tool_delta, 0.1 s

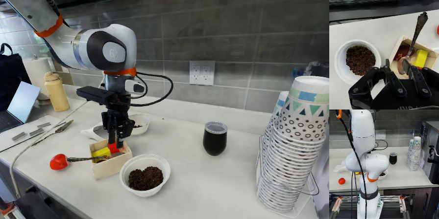R -174 307 434, -16 96 -22, -80 0 60, 34. Camera 425, -2 41 91, 100 4 0

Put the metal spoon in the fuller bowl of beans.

R540522502498503506501
